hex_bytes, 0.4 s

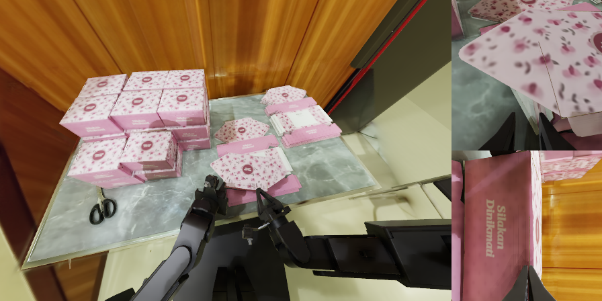R 108 446 106, -37 15 92, 5 -98 18, 1. L -20 474 141, 31 49 81, 95 -9 -31, 20. Base. Camera 518, 0 86 50, 100 0 0

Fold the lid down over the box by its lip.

8007FC802800800800BC37F280180880A800819E7B800800800
